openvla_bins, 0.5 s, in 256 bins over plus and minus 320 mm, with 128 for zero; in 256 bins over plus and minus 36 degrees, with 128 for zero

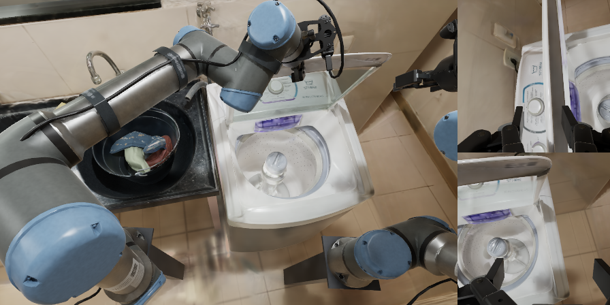R 465 -163 647, 0 -1 100, 100 1 0, 88. L 197 -254 705, 42 -13 90, 14 99 7, 41. Camera 925, -1 -48 -87

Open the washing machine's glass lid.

128 128 128 128 128 128 255 126 119 131 120 129 128 117
